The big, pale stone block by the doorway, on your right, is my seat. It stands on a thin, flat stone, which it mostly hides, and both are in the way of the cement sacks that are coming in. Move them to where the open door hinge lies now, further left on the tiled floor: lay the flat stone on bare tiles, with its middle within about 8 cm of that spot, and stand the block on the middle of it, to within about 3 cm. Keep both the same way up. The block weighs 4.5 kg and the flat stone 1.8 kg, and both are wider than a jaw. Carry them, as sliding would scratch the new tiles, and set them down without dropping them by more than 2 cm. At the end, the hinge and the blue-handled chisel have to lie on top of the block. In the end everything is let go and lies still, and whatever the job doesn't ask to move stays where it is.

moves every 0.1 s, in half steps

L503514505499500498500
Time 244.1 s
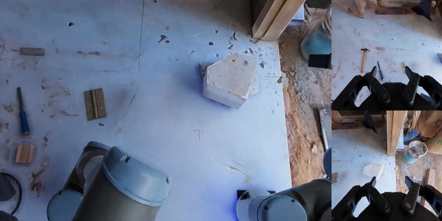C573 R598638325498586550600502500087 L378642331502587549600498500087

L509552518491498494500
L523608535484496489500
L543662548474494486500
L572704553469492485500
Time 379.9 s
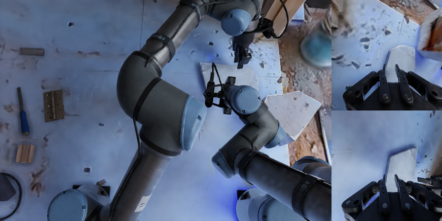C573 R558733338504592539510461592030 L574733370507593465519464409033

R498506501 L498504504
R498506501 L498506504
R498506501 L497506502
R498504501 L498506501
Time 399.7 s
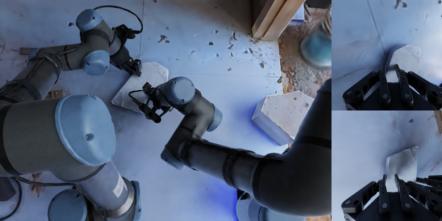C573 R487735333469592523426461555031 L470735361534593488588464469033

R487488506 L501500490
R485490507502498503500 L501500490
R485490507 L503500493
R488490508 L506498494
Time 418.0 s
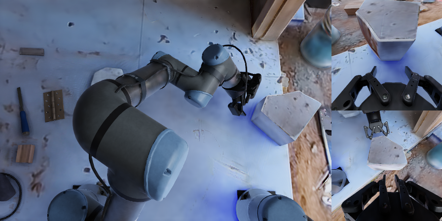C573 R635705298462587533566500575030 L581736327555579473456500410087

hold
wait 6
R500508504
R503534512503500505500
R505568523507500510500
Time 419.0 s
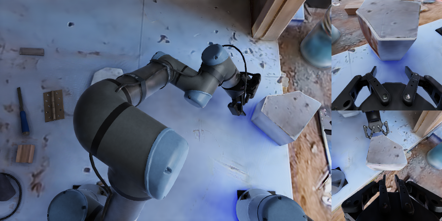C573 R636708299461586534566500575030 L581737327555579473456500410087

R504600524513500516500
R497616521514500517500
R490622511516500518500
R483614504516500518500
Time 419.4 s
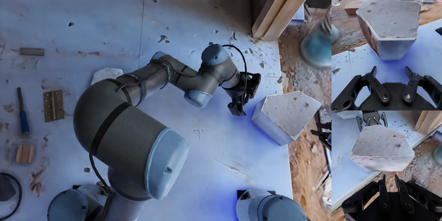C573 R635729302452578541565501576030 L581737327555579473456500410087

R480600494515500516500
R477576491513502513500
R485546491508502509500
R492520495
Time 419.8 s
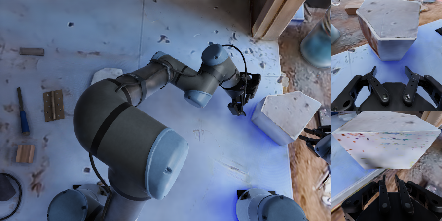C573 R631741301447571546566500575030 L581737327555579473456500410087

hold
hold
hold
hold
R501500502500500500482 L501500497
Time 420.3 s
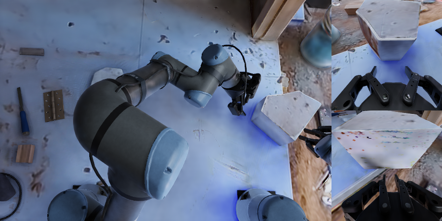C573 R631742301446571546566500575030 L581737327555579473456500410087

R499502503503500501482
R499504503503500501482 L502502496
R497506502 L502502496
R498506501 L502502496
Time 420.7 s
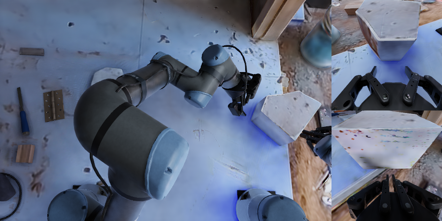C573 R631742301446570547566500575012 L582737327555579473456500410087

R497506502501500502500 L502502496500502500500
R497504502 L501504494
R497504502502500503500 L501504494
R498504501 L502502496
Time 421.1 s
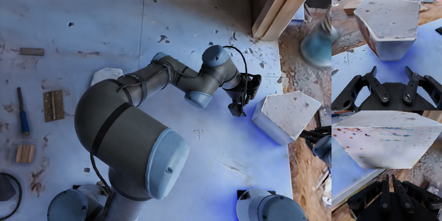C573 R631743302445569548566500575012 L582737326555579472456500410087

R498506501 L502502496
R499504503503500501500 L502504496
R498504504 L501502497
R497504502504498502500 L501504497
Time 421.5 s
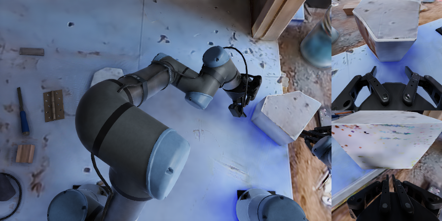C573 R630744302445568549566499575012 L582738326555579472455500410087

R497504499 L501502497
R497504499 L503502498
R498504501 L502502496
R497504502 L503504498
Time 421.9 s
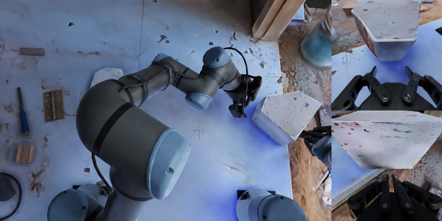C573 R630745302444567549565499576012 L583738325555579472455500410087

R495506503
R495506503 L503504498
R497506502
R497504502 L503502498
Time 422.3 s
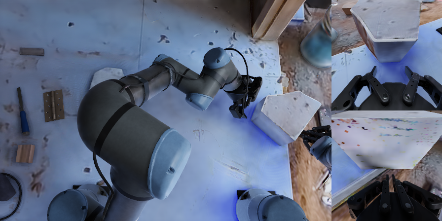C573 R630745303444567549565499576012 L583739325555579472455500410087

R497504502 L504502500
R497504502 L504502500
R496504500 L504502500
R496504500
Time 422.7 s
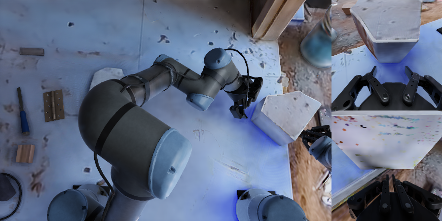C573 R629746303444567549565499576012 L584739325555579472455500410087

R496504500 L503502498
R497504502
R495504503 L504502500
R495504503 L504502500
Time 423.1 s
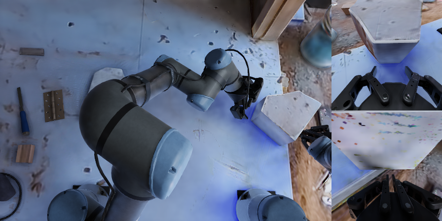C573 R629747304444567549565499576012 L584739324555579472455500410087

R495504503 L504502500
R495502503 L503500498
R495502503 L503500498
R494502502 L503502498
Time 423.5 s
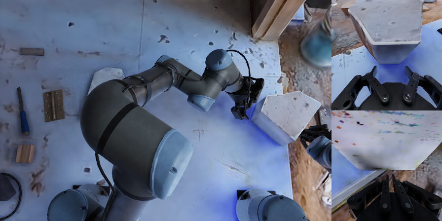C573 R628747304444567549565499576012 L585739324555579472455500410087

R494504502 L504502500
R496502500
R497502502
R497500502 L502500499
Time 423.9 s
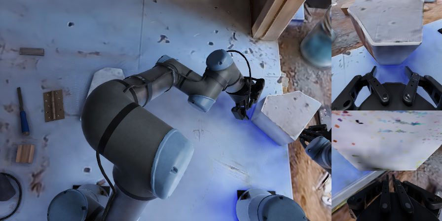C573 R628748305444567549565499576012 L585740324555579472455500410087

R495502503 L503500498
R493502504 L506500498
R493502504 L504502500
R493500504 L504502500
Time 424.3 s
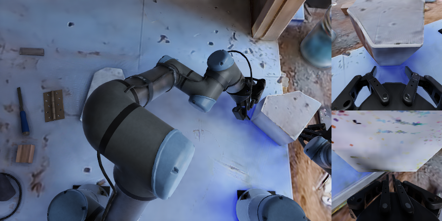C573 R627748305444567549565499576012 L586740324555579472455500410087

R495500503
R497500502 L503500498
R497500502
R496500500 L504500500
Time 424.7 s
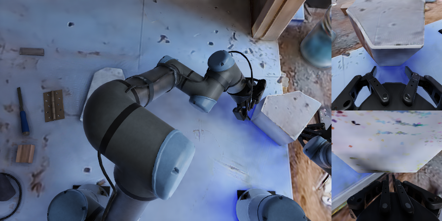C573 R626748306444567549565499576012 L587740323555579472455500410087

R495500503
R495502503 L504500500
R493502504
R493500504
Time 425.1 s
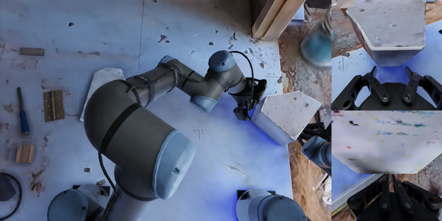C573 R626748307444567549565499576012 L587740323555579472455500410087

R494500502
R495500503
R497500502
R497498502
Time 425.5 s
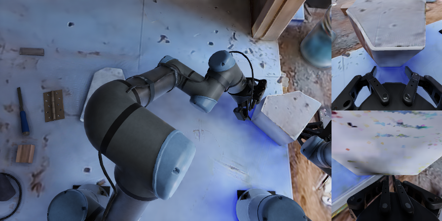C573 R625748307444567549565499576012 L587740323555579472455500410087

R499496498
R499496498
R499496498
R500496500
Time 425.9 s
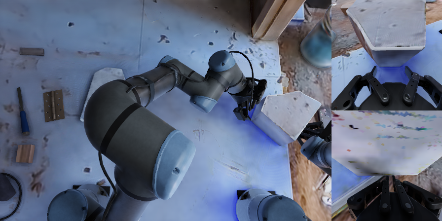C573 R625747307444567549565499576012 L587740323555579472455500410087

R500496500
R500494500
R500494500
R500494500
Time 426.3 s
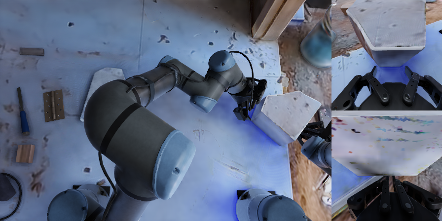C573 R625747307444567549565499576012 L587740323555579472455500410087

R500496500
R500496500
R500496500
R500496500
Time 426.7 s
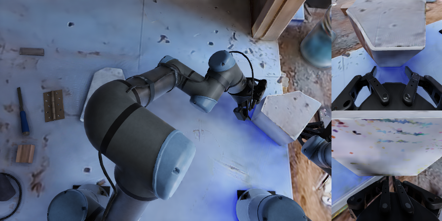C573 R625746307444567549565499576012 L587740323555579472455500410087

R500500500
hold
R500502500
hold
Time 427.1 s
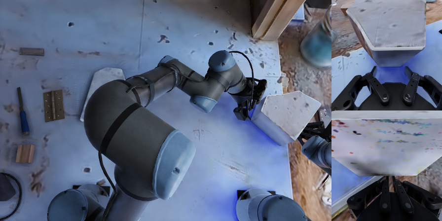C573 R625746307444567549565499576012 L587740323555579472455500410087

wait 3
L503500501
hold
L506500501
L504502500
L506502501
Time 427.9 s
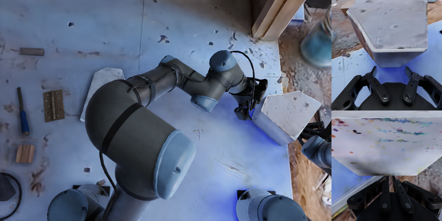C573 R625746307444567549565499576012 L588740323555579472455500410087

L504500500
L506500501
L506500498
L507500500
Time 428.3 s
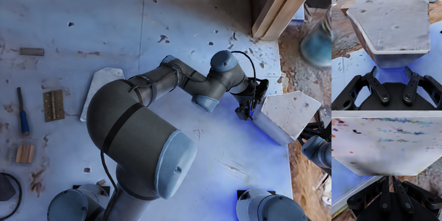C573 R625746307444567549565499576012 L589740323555579472455500410087

L504500500
L503500501
L502500499
L503500498
L505500497
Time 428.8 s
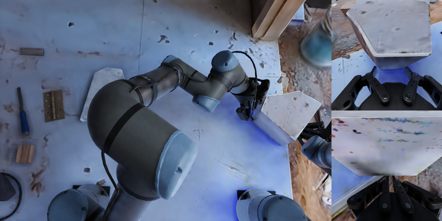C573 R625746307444567549565499576012 L590740323555579472455500410087

L506500498
L504500500
L504500500
L500500500
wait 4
L500498500
R500498500 L502498499
R498498501
R498498501 L503498498
